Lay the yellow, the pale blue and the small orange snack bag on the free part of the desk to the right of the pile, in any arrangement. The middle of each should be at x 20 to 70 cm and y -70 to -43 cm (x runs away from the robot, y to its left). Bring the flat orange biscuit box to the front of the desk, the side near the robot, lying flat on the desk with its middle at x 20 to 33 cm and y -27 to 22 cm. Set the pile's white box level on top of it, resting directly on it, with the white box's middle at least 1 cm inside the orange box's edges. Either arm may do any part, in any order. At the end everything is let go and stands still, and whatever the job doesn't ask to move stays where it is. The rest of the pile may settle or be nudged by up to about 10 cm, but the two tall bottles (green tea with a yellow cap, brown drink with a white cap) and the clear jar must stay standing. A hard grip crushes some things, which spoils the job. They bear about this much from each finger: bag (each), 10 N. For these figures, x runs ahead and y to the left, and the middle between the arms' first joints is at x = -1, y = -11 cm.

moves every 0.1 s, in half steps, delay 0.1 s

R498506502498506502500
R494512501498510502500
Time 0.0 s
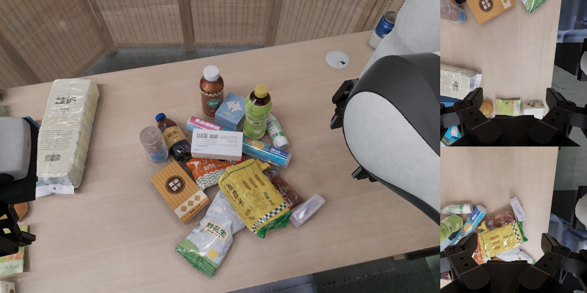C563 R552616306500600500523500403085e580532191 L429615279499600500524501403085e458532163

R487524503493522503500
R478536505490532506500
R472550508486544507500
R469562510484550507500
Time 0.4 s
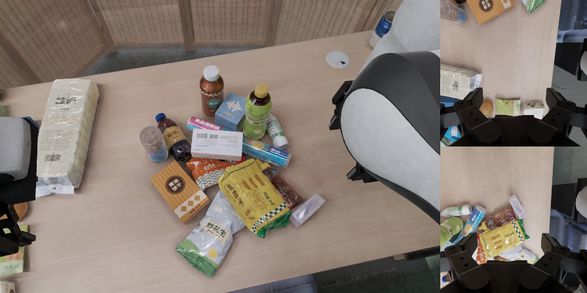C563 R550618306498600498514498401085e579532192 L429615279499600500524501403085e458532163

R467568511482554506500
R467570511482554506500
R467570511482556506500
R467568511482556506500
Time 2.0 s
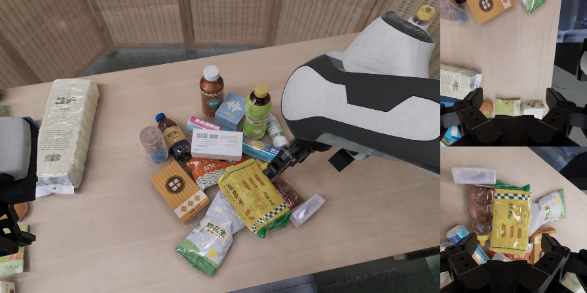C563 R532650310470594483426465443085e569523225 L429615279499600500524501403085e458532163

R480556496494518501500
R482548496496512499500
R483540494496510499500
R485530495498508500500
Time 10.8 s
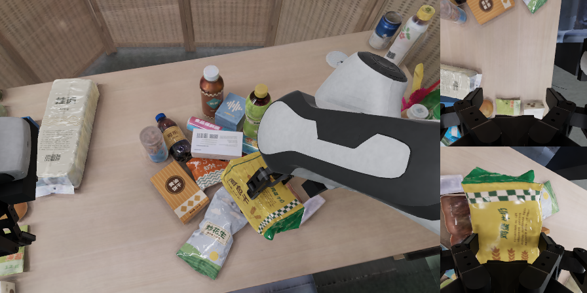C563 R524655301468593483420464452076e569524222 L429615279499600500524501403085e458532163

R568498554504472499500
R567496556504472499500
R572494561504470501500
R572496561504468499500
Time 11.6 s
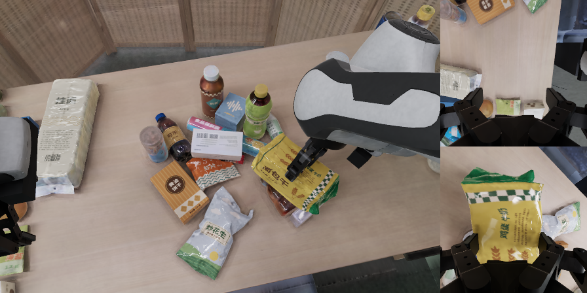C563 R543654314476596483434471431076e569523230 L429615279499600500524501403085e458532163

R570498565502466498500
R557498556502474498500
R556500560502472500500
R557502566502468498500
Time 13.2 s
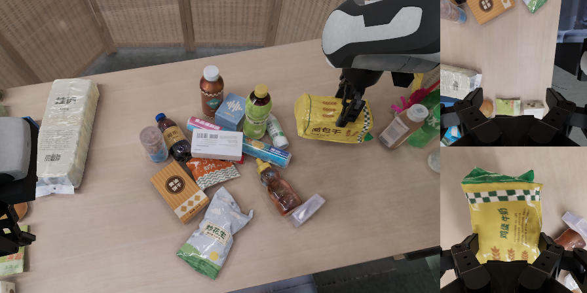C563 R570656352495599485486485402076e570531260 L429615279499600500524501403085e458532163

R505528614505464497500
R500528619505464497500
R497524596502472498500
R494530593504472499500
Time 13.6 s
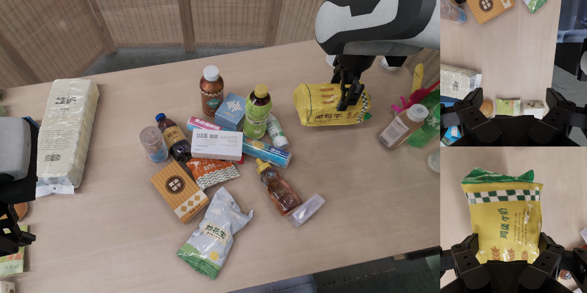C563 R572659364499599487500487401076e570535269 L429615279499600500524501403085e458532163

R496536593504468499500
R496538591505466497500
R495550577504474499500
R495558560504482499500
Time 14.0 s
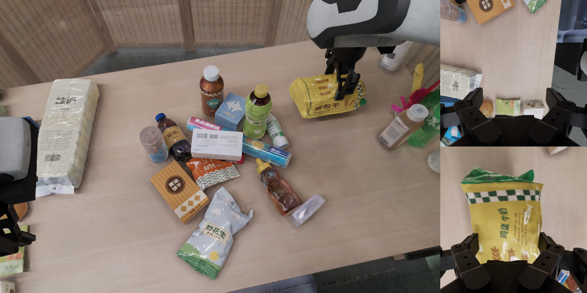C563 R572664376503599489514489402076e569542279 L429615279499600500524501403085e458532163

R494558544504488501500
R494548536504492501500
R493540529503492503500
R494530527503494503500
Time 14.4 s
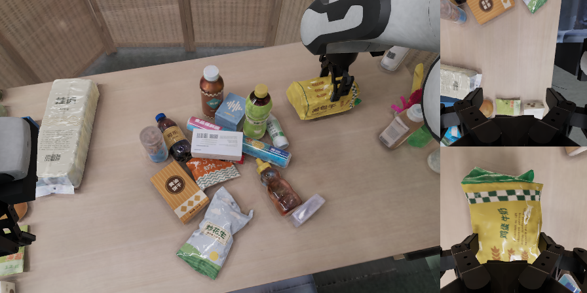C563 R572672380504599489518488402076e569547284 L429615279499600500524501403085e458532163

R492524525503494503500
R493520523505496503500
R493520523505496503500
R493522521505496503500
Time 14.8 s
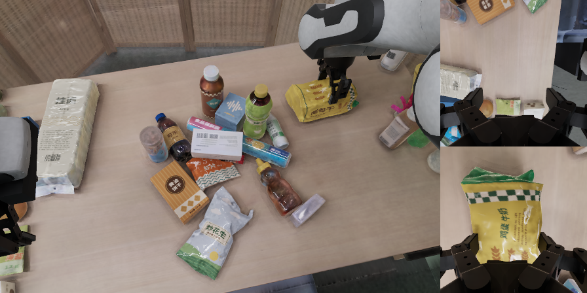C563 R572675380504599489519488403076e569549286 L429615279499600500524501403085e458532163

R493524521503496503500
R494520519503496503500
R493514521505496503500
R493508521505496503500
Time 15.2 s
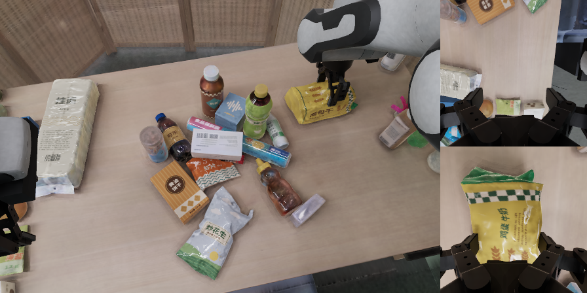C563 R572678380504599489519488403076e568550287 L429615279499600500524501403085e458532163

R493504521505496503500
R494502519505496503500
R494502519505496503500
R494502517
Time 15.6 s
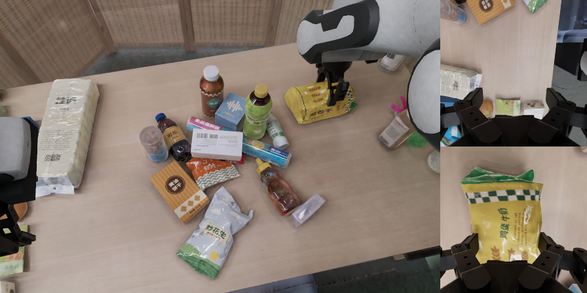C563 R572678381504599490520489403076e569551288 L429615279499600500524501403085e458532163

R495502511
R499502506
hold
hold
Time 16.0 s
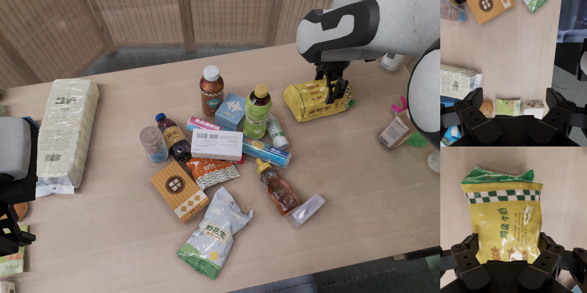C563 R571679383503600491521491403076e569551288 L429615279499600500524501403085e458532163

hold
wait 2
R498500500500500500509
R498500500500500500509
R498500500500500500506
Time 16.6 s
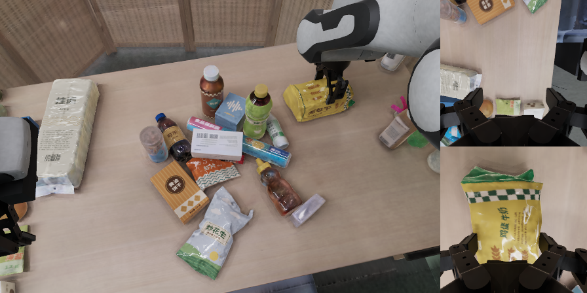C563 R571679383503600491521491403082e569552288 L429615279499600500524501403085e458532163

hold
R499502496
R499502496
R499502496
R499502496
R499502496
R499502496
R499502496
R499502496
R499502496
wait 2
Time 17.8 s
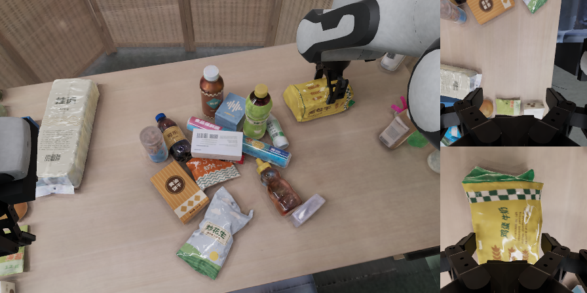C563 R571679383503600491521491403085e569551288 L429615279499600500524501403085e458532163

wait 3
R500484500
R500468500
R500442500
R500418498
R492404463496496499500
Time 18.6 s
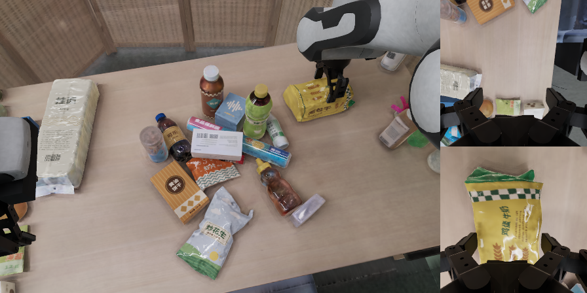C563 R571676384503600492521492403085e569550287 L429615279499600500524501403085e458532163

R485398431496490499500
R478418405496486499500
R474440386497482497500
R476460376495482497500
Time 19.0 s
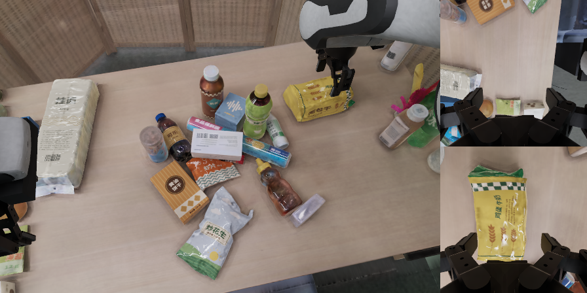C563 R568664378503600492525491404085e569543280 L429615279499600500524501403085e458532163

R486474398497484497500
R489478403499484496500
R490478408501484496500
R487476403503482497500
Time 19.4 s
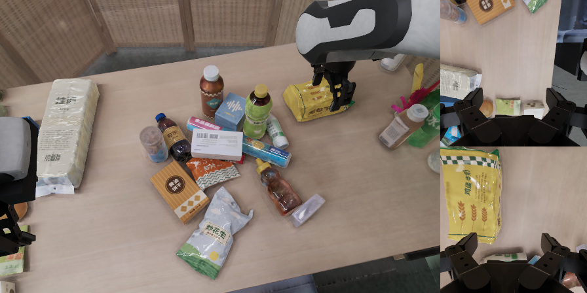C563 R564661364503599489532488406085e568536270 L429615279499600500524501403085e458532163

R489478420503484497500
R486476417503484495500
R482476414503482495500
R478478407503480495500
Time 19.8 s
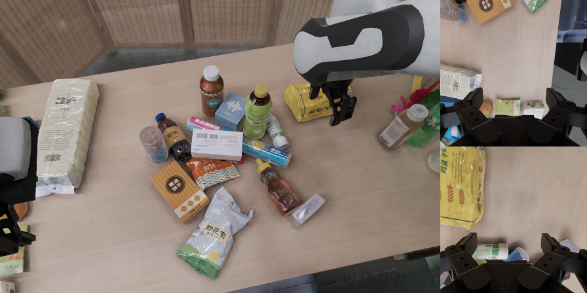C563 R561659353505599488538487409085e568531261 L429615279499600500524501403085e458532163

R482480424505484497500
R478482423505484497500
R473484420505482497500
R466486413503480497500
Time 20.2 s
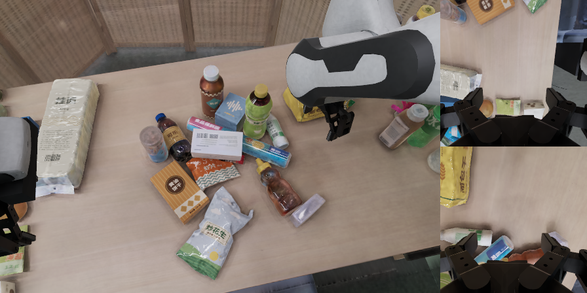C563 R556658341506599488545486412085e567528252 L429615279499600500524501403085e458532163

R473488428505484497500
R467490429505482497500
R462492430505482497500
R455494424503480497500
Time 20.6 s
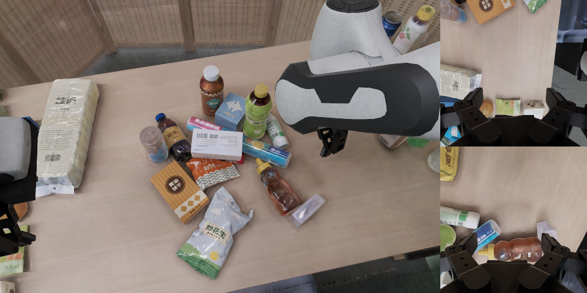C563 R550657331507599487552486416085e567525244 L429615279499600500524501403085e458532163

R463494438505484497500
R458496441505486497500
R452498440504486499500
R441502436504486499500
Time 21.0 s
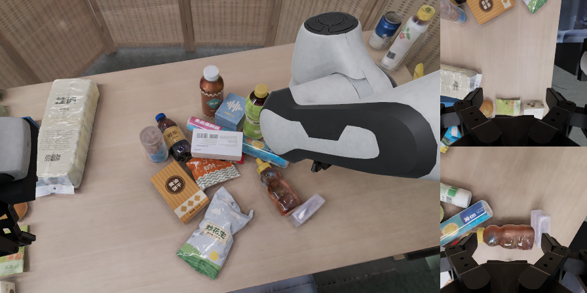C563 R543657322509599488559485421085e566524238 L429615279499600500524501403085e458532163

R450502448504490499500
R444504449504490501500
R440506448502490500500
R431508444502488500500
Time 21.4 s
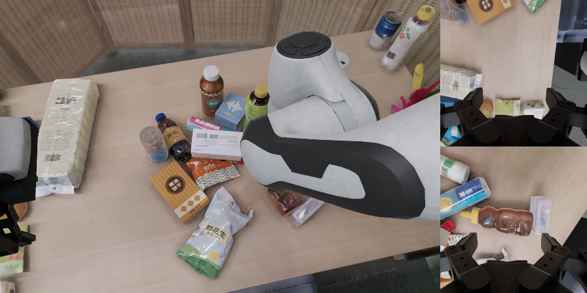C563 R535658314511599488566484426085e565524234 L429615279499600500524501403085e458532163

R443506454502492500500
R439508454502492500500
R435508453502490500500
R427512449502490500500
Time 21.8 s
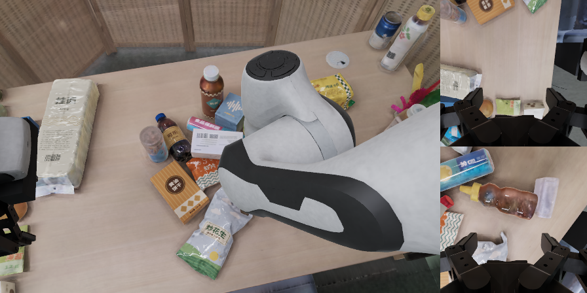C563 R526660306512599488571483431085e564524233 L429615279499600500524501403085e458532163

R440510458504492501500
R436514457502492500500
R434516455502490500500
R425520450500490502500
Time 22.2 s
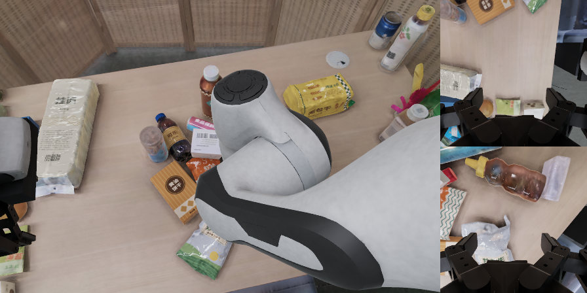C563 R516661300514599490575483436085e562524232 L429615279499600500524501403085e458532163

R437518459500492502500
R433524458500492502500
R431528460500490500500
R425532459498488500500
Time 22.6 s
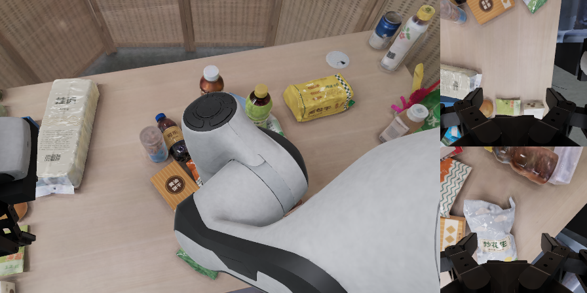C563 R508663293514599491580483442085e560524232 L429615279499600500524501403085e458532163

R434528467498490500500
R447536480
R462544494
R473548500
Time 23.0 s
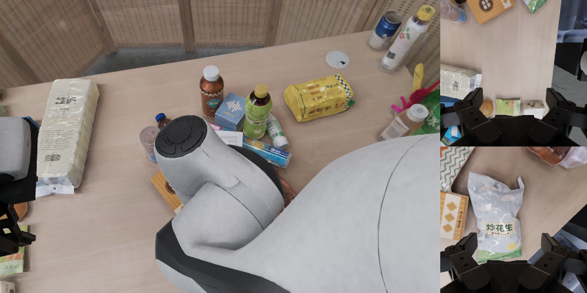C563 R500667286514598490583483447085e557525236 L429615279499600500524501403085e458532163

R479546503
R479542503
R481532504
R482528506
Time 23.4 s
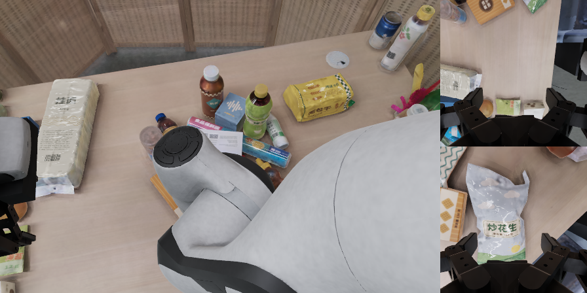C563 R498673285514598490583482447085e554526241 L429615279499600500524501403085e458532163

R484524507
R486524509
R488524510
R488520510
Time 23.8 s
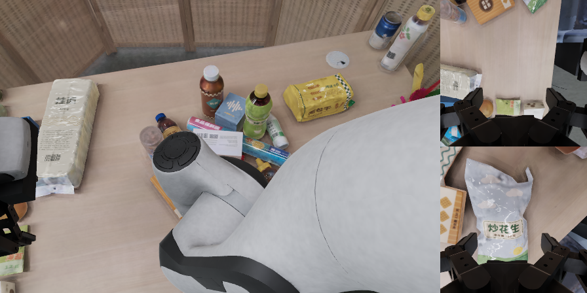C563 R498676285515598490583482447085e552527244 L429615279499600500524501403085e458532163

R490516510
R490510510
R489506512
R491504512
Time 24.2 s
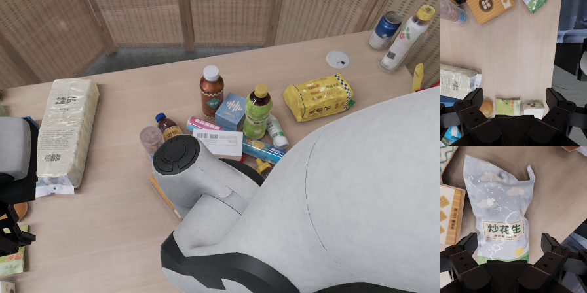C563 R497678285515598489583482447085e551528246 L429615279499600500524501403085e458532163

R491504512
R492504510
R494506507
R497504503
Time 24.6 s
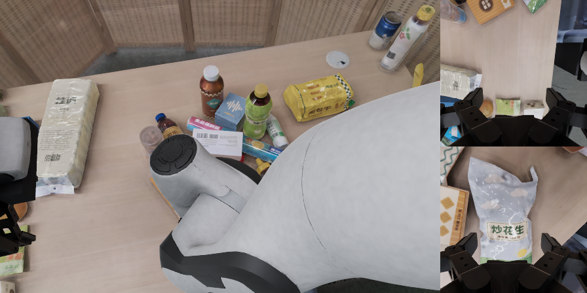C563 R496678286515598491583483446085e551528247 L429615279499600500524501403085e458532163

hold
hold
hold
hold
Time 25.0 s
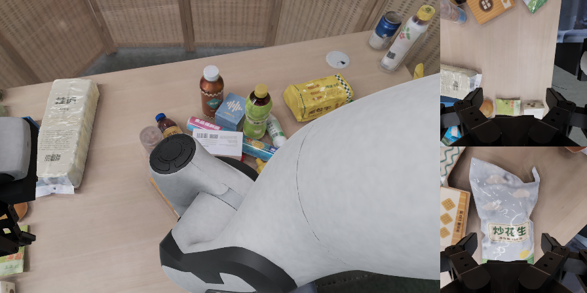C563 R496679286515598490582482446085e550529248 L429615279499600500524501403085e458532163

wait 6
R502508498
R500520498
R501532496
R500544492500498500500
